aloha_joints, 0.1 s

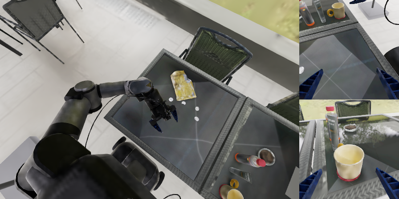R joints 43 -11 -29 -87 35 -40 -32, 155 -506 114, 92 -22 -31, -23 -97 0, 102. L joints -42 46 -43 -84 -67 -67 -5, 323 12 197, -23 -81 -53, -96 28 -1, 101. Camera 208 58 889, 23 19 -95, 63 -78 0
[-0.738, 0.801, -0.757, -1.475, -1.173, -1.172, -0.081, 0.99, 0.753, -0.190, -0.499, -1.524, 0.603, -0.693, -0.556, 0.99]

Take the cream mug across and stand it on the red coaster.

done
